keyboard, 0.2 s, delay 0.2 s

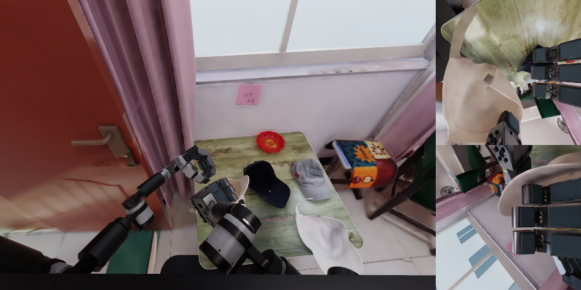R 70 637 322, 81 7 58, 57 -30 -76, 0, tips -113 -76 121, -89 -85 107, -57 -91 105, -34 -107 99. L -42 720 457, 65 52 -55, 17 60 78, 54, tips -111 60 135, -115 121 136, -91 141 136, -68 160 129. Base. Camera 1076, 0 75 66, 100 0 0

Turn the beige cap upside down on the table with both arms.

R> a1 r2 w1 e1 j1 L> d2 f1 w2 x1
